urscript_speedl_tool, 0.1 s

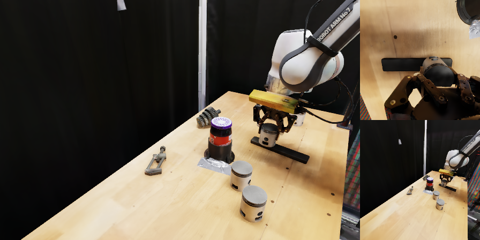R 307 422 647, -2 100 2, -75 -3 66, 58. Camera 475, -1 48 88, 100 3 0

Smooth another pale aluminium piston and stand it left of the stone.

speedl(in_tool([0.010, 0.034, -0.015, -0.13, 0.00, 0.01]), a=5)
rq_move(205)
